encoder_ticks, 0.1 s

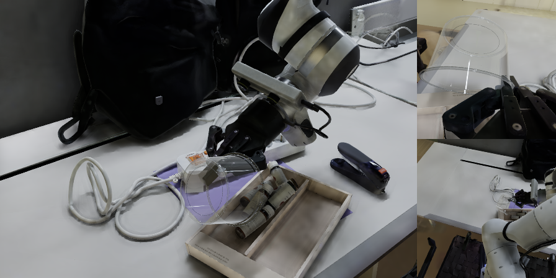R joints -58 41 36 -125 38 114 29, 446 42 124, -10 93 -36, 99 13 6, 6. Camera 20 359 544, 67 -50 -55, -60 -80 0
1385,2517,2461,628,2481,3343,2375,6

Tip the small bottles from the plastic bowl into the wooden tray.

1388,2460,2475,579,2498,3371,2393,0
